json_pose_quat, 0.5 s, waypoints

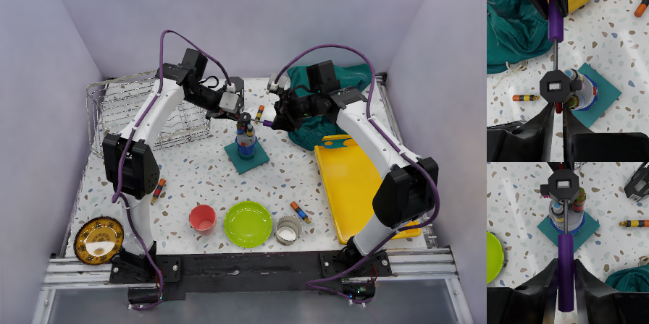R 361 -77 226, 26 77 -59, 94 -33 -1, 17. L 393 31 220, -10 -84 -53, -89 31 -33, 7. Camera -178 23 961, 49 -1 -87, -3 -100 0
{"right": {"position": [0.361, -0.077, 0.226], "rotation": [0.266, -0.727, -0.514, -0.369], "gripper": 0.017}, "left": {"position": [0.393, 0.031, 0.220], "rotation": [0.292, 0.442, -0.755, 0.388], "gripper": 0.007}}

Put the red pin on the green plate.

{"right": {"position": [0.350, -0.094, 0.226], "rotation": [0.266, -0.727, -0.513, -0.370], "gripper": 0.000}, "left": {"position": [0.398, 0.053, 0.218], "rotation": [0.291, 0.443, -0.752, 0.393], "gripper": 0.000}}
